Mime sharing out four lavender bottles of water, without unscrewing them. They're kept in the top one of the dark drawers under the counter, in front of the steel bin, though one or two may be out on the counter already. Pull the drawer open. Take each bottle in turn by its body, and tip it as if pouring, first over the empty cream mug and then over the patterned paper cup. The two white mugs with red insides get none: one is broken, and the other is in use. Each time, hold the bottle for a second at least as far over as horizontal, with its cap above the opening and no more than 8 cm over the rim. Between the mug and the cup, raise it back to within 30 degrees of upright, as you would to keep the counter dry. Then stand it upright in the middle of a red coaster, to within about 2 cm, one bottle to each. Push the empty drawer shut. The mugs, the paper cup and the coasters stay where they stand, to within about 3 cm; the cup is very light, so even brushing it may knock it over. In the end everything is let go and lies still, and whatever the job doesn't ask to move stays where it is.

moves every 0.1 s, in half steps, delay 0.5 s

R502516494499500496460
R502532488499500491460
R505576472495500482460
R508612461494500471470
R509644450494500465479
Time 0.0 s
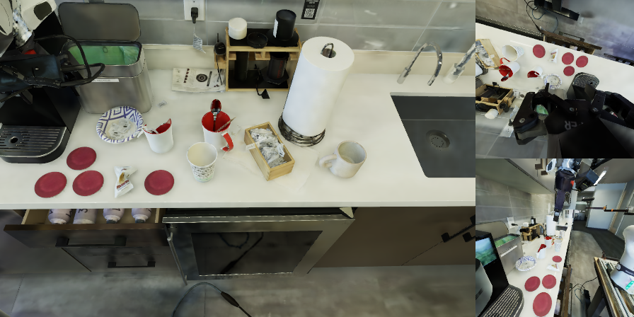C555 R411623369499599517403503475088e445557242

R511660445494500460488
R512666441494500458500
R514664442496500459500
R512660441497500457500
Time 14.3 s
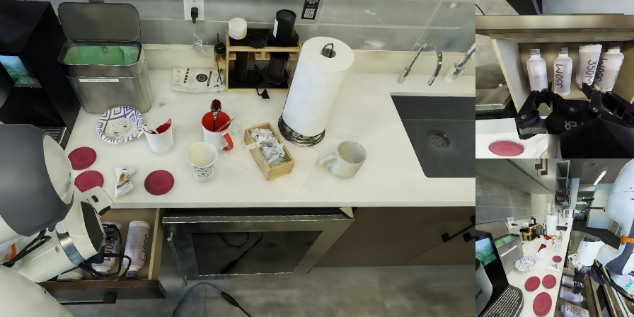C555 R409726330495600507400495501077e436564281

hold
hold
R497512501
R497520501
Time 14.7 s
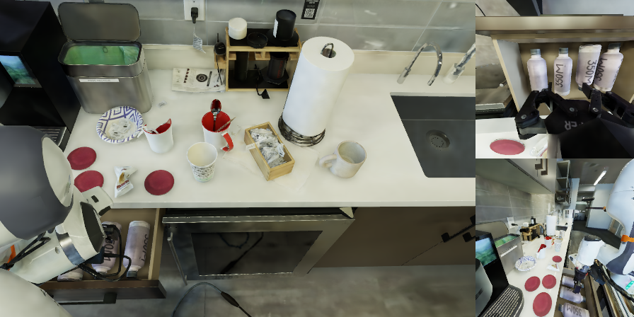C555 R410725330495600507400495501077e437563281

R497548503
R492574506499498502500
R489600509
R489618513499496502500
R488626517
R490628520
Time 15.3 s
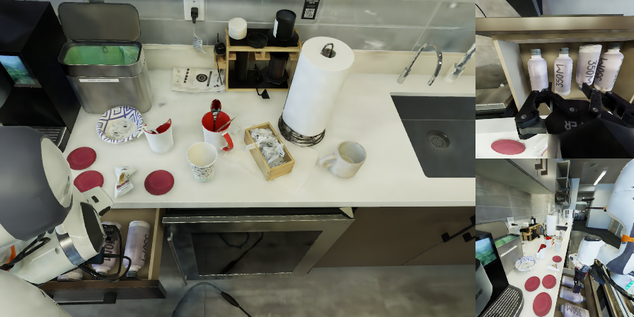C555 R410726330496600507400495502077e436564282

R492616520501496498500
R492602520
R494578519
R495560517
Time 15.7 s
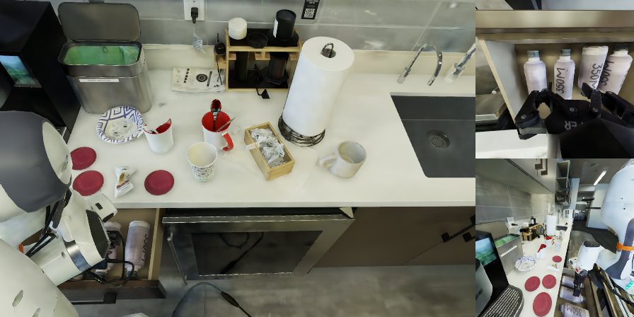C555 R409735329495600507400494501077e431570291

R497542516
R500530513
R501524511502500501460
R501524511502500501460
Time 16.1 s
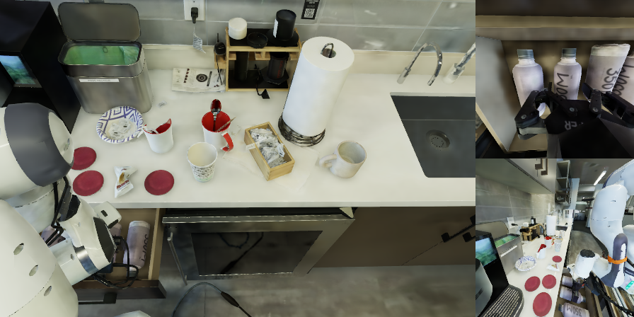C555 R408748330495600506400495500077e424581303

R501522509502500501460
R501522509502500501460
R501522509502500501460
R501522509502500501460
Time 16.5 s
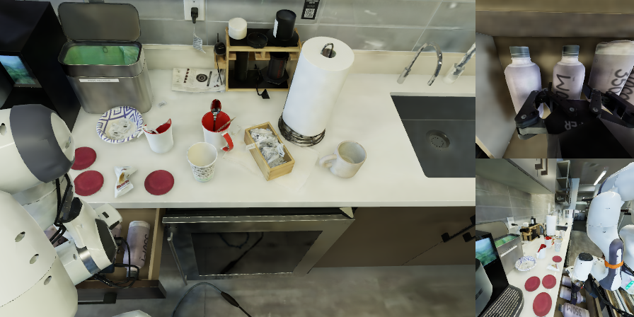C555 R408752331495600506400495499075e422585306

R502518507
R502514507
R501494504
R501472503
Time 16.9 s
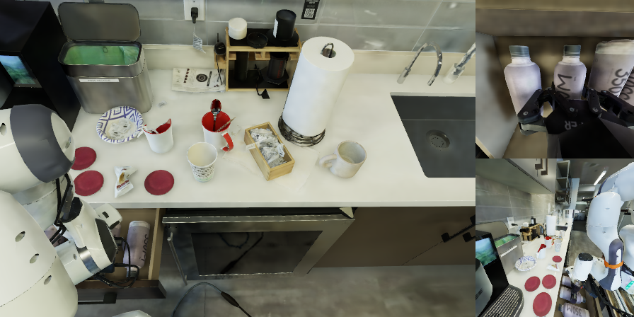C555 R408752331495600506400495499064e422585306

R503436499
R504404493
R505374489
R504354487
R507342485
R511338487
R516342488
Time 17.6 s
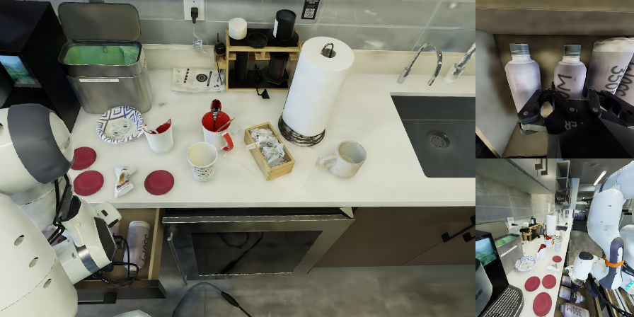C555 R407748332495600507400495499063e424582303

R520348490
R516370488503494497490
R512388489503494499490
R509420490
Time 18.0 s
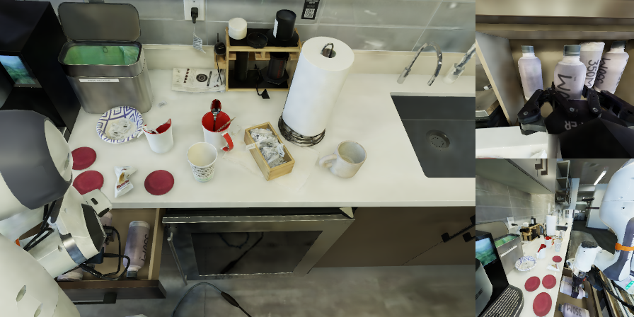C555 R406733332494600506400494500063e432569290

R505446491
R498470493
R495486494
R493496496
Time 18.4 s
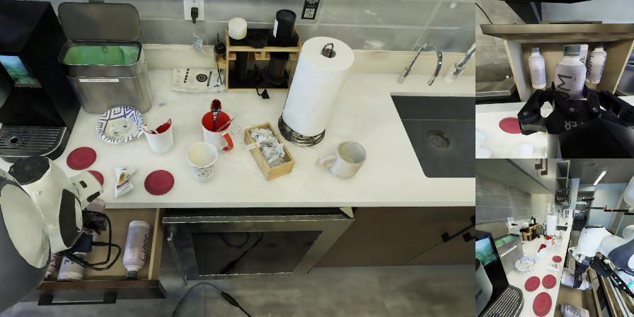C555 R407709332495600506400495501063e440558261

R492500498
R492500500
R490498499
R492498500
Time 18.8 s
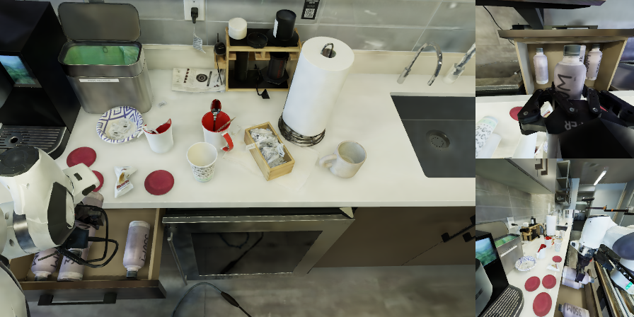C555 R409701331496600507400496501063e442557247

R492498500
R493498502
R495498503
R497498503
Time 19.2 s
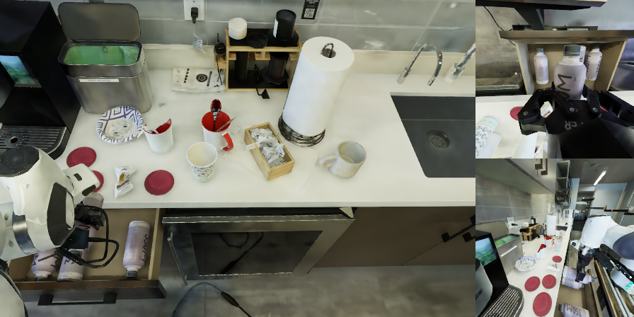C555 R409701331495600507400495500063e442557247

R499498504
hold
hold
hold
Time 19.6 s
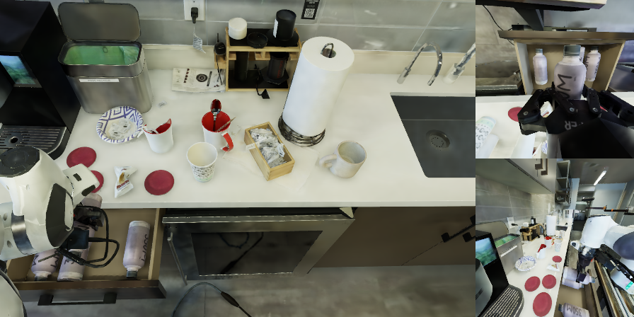C555 R408701330495600507400495499063e442557246

hold
R518494503497498497490
R532486506494494494490
R574466517488486486490
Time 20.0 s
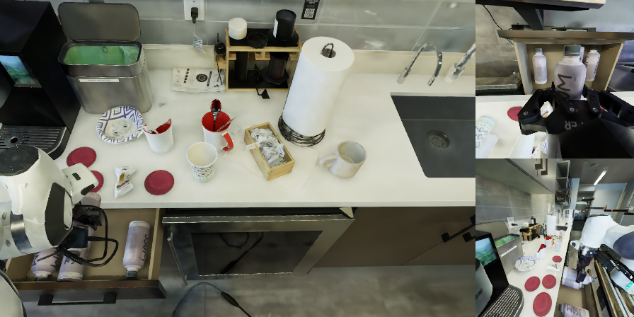C555 R408700330495600507400495499063e442557246

R613446527482478478490
R647430538479472473490
R663422541476468469490
R668420540475466467490
R666422537473466466490
R664426539473466466490
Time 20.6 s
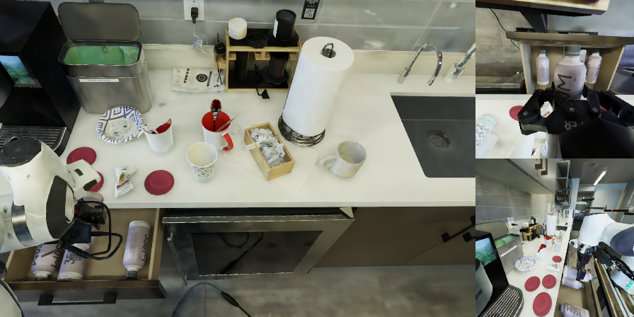C555 R412698330498600501400498494063e442557245

R663428541471466466490
R664434545470466468490
R665440549468466467490
R665446554468466467490
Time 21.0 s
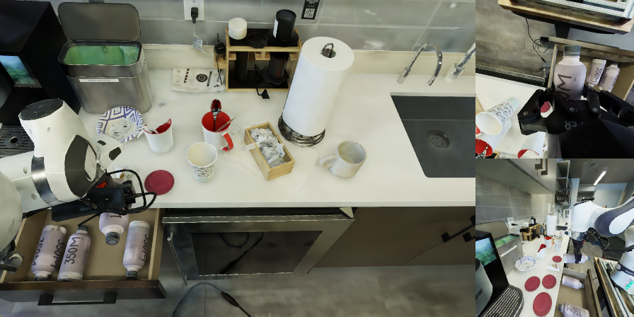C555 R435687335513599489403511478063e443557243

R667452556468466467490
R666456560466464468490
R667460563466464468490
R668464565466464468490
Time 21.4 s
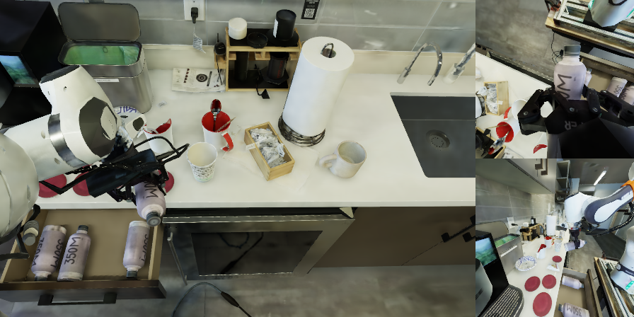C555 R459673339532592480411522460063e443557245

R669468570466464468490
R668474572466464468490
R668478573468464469490
R669484576468464469490
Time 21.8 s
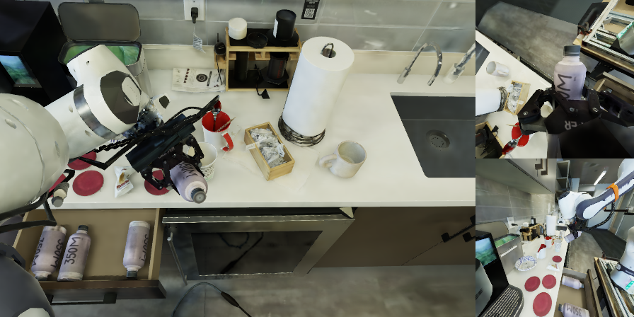C555 R480664343549583474422528444063e445556252

R668486578466462468490
R669492584466462468490
R667498588468460469490
R668504592469460471490
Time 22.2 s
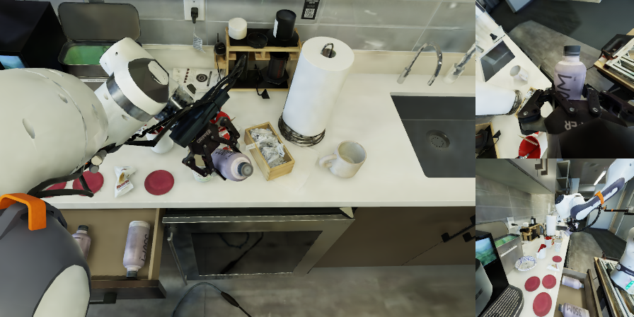C555 R508655351568567472441528425063e449558263

R667506594469458473490
R661510594469458478490
R653516594472458483490
R630528593480462498490
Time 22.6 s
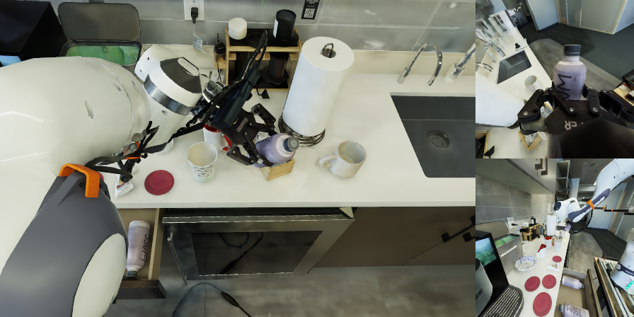C555 R534649358583549473458523412063e454560272

R609540593488464513490
R576554593499468535490
R553564592507470550490
R529574587515476567490
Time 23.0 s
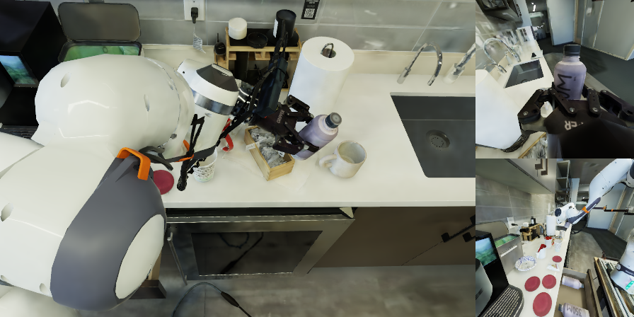C555 R559644366593532482476513404063e460564280

R517578585520478576490
R511582585524480579490
R509584587526480579490
R506588581526482579490
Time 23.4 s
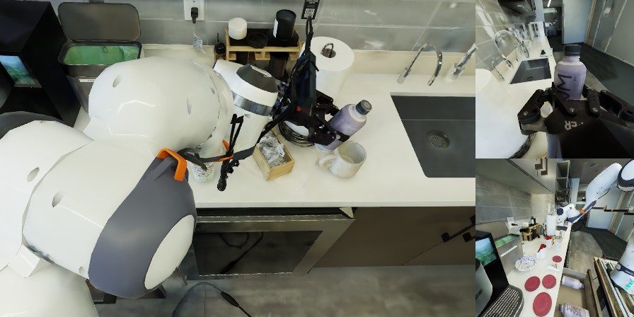C555 R575646375592538492489508401063e467567285

R507588578526484577490
R506590569526488577490
R503592558524492579490
R500592546520494577490
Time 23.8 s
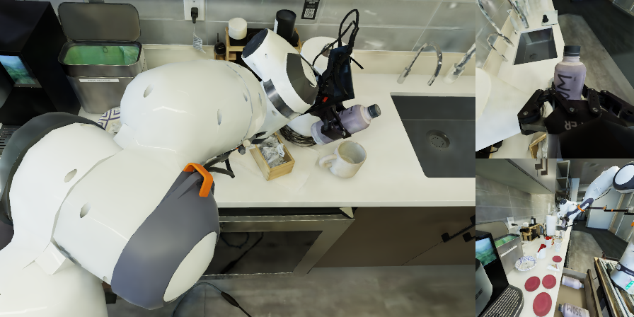C555 R578652382570571503490513401063e473569285

R498590541520496577490
R501582536518498569490
R504576535517498560490
R509562530512500543490
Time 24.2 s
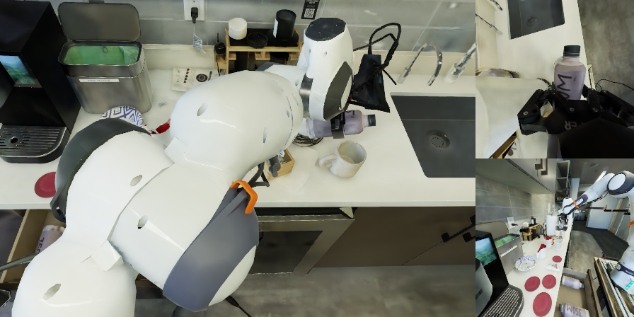C555 R576661389535592515488521403063e484575286

R510554528509500530490
R509542526507502517490
R508534521503502509490
R508530515
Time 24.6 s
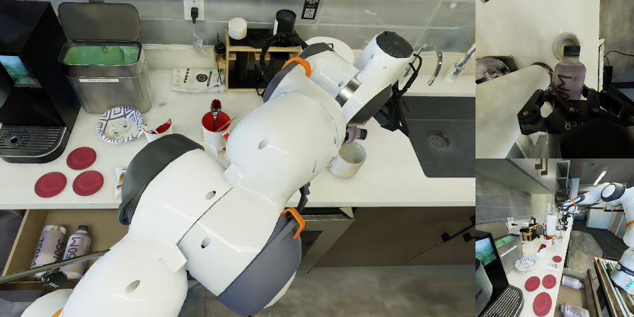C555 R574670391497597523481522404063e496584287

R507530511
R508532509
R506534506
R506532506
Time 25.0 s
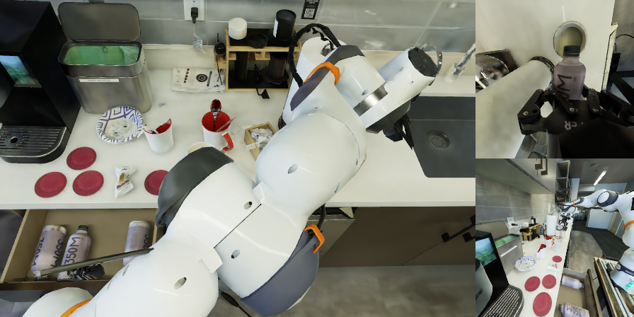C555 R574674393483595528478524405063e503593288

R506524506
R505510506
R505500504
R503494503
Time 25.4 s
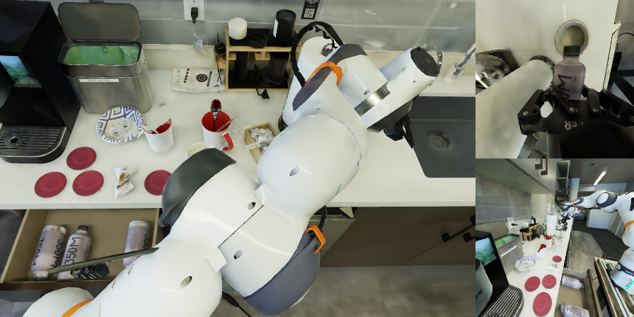C555 R574674394481594528478524405063e504594289

R502494501
hold
R499502496
R501502496
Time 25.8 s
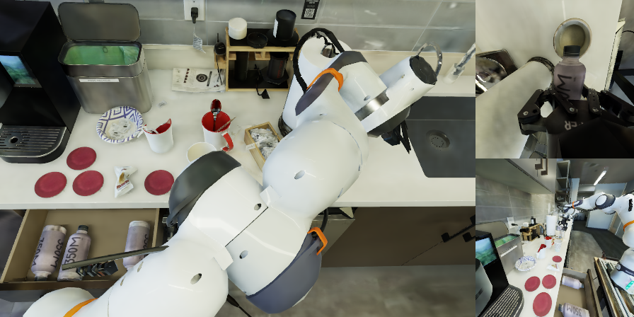C555 R575678394480594528477523405063e505597290

R501502496
R499502496
hold
hold
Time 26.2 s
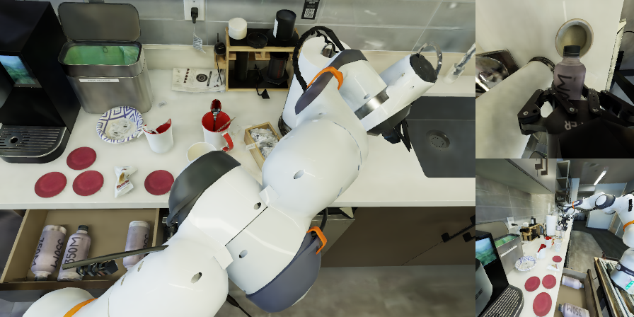C555 R575678395480594528477524406063e505597290

R497502497
R497500495
R497500495
R497498495
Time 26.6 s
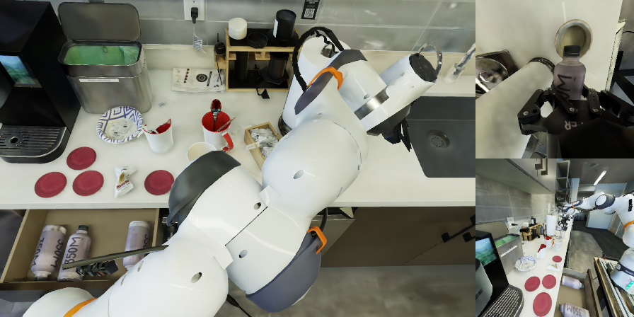C555 R575678395481594528477524406063e505597290

R499496496
R499496496
R501496496
hold
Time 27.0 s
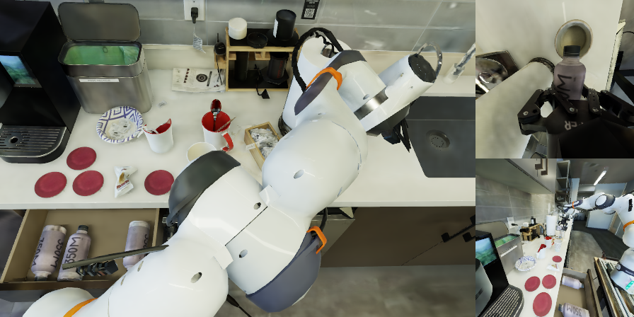C555 R575678395481594528477524406063e505597290

hold
R501502496
hold
hold
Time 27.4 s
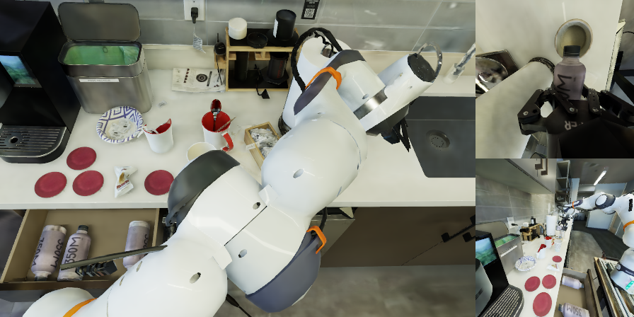C555 R575678395481594528477524406063e505597290

hold
hold
hold
R502492501499500491490
R504486501497500482490
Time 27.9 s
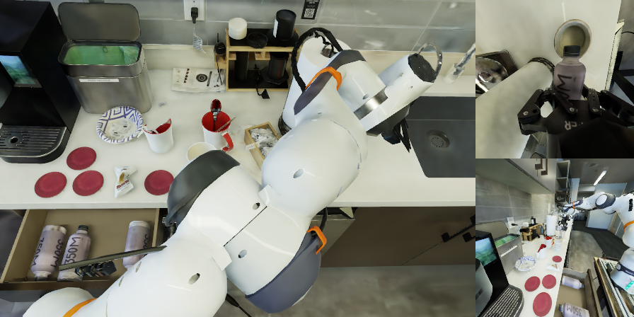C555 R575678394481594528477523406063e505596290

R510468501493500462490
R511454499488500444490
R503440497484500430490
R494432492483500421490
R469430484485498422490
R449434476485498422490
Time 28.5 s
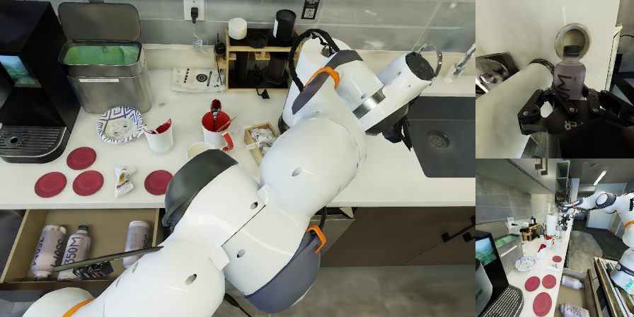C555 R576677394486595528478524405063e503594290

R416440465488498425490
R391444460489498427490
R361446456492496431490
R342446455494494433490
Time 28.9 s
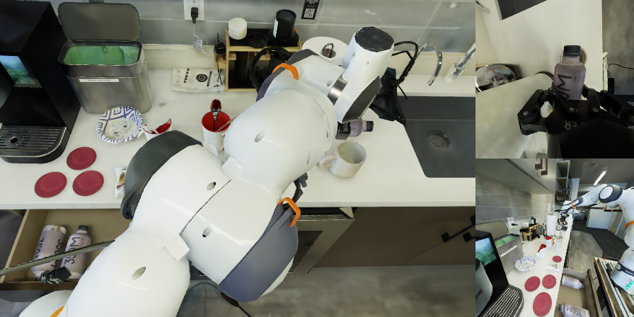C555 R580668396521596521487524404063e493584290

R333444456494494433490
R333440450492496431490
R338434454493496429490
R339428458494496427490
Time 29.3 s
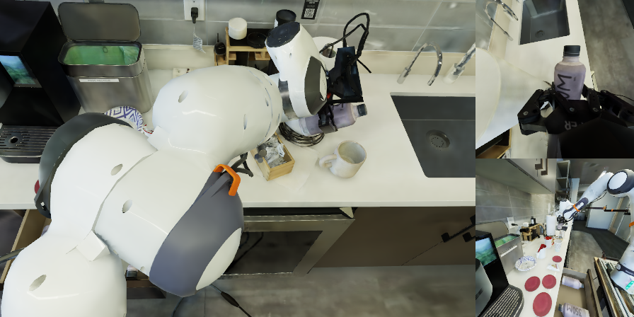C555 R573660393555582514496519402063e478573288

R342434463493494435490
R344440470493494443490
R352468477486492477490
R359494483484492505490
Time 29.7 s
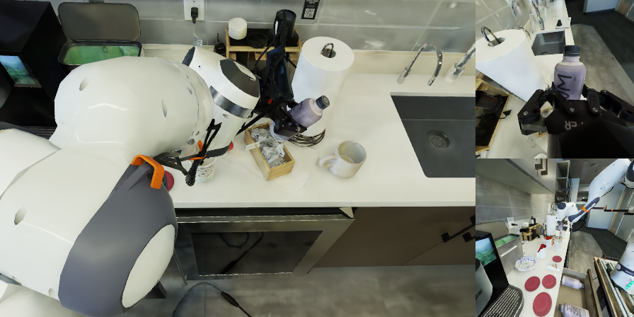C555 R547653387583555512507512401063e461563279

R365518483478492537490
R367530483471492554490
R363540489469490566490
R359544494468488570490
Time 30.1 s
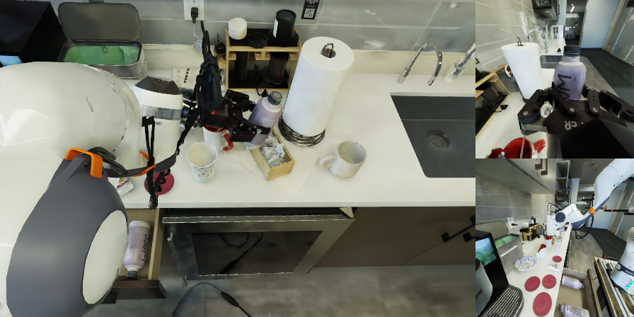C555 R523647380595529512512503401063e452560273

R360548498469488572490
R360552500468486574490
R373546504468488574490
R388540511470488576490
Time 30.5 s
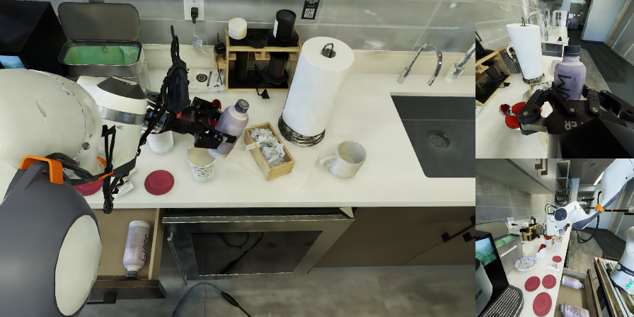C555 R503653375588546510515494401063e448558267

R411528518469488578490
R430522524469490578490
R449516530469490578490
R461514530467492578490
